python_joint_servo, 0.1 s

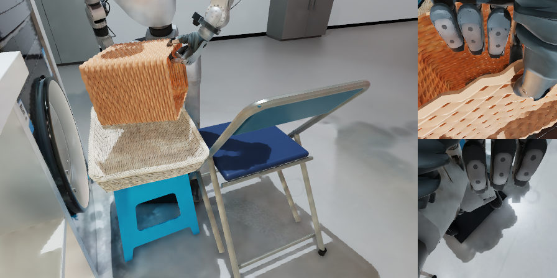R joints -1 -26 29 58 -17 -30 -24, -190 -142 167, -44 74 -51, -42 33 85, 90, tips -35 -58 129, -40 -171 116, -7 -90 78, 6 -95 73, 20 -99 74. L joints -44 111 -43 -26 -104 14 -19, 156 119 425, 10 -99 9, 8 -9 -99, 8, tips -1 85 134, -2 107 134, 3 91 84, 15 95 78, 26 99 74. Camera 894 293 615, -83 -6 -56, -7 100 0
right.servo_j([-0.018, -0.459, 0.499, 1.007, -0.290, -0.516, -0.411])
right.gripper.move(0.090)
right.move_thumb(-0.035, -0.058, 0.129)
right.move_index(-0.040, -0.171, 0.116)
right.move_middle(-0.007, -0.090, 0.078)
right.move_ring(0.006, -0.095, 0.073)
right.move_little(0.020, -0.099, 0.074)
left.servo_j([-0.765, 1.940, -0.758, -0.459, -1.816, 0.247, -0.332])
left.gripper.move(0.008)
left.move_thumb(-0.001, 0.085, 0.134)
left.move_index(-0.002, 0.107, 0.134)
left.move_middle(0.003, 0.091, 0.084)
left.move_ring(0.015, 0.095, 0.078)
left.move_little(0.026, 0.099, 0.074)

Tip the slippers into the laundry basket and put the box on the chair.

left.servo_j([-0.766, 1.940, -0.758, -0.459, -1.817, 0.247, -0.332])
left.gripper.move(0.000)
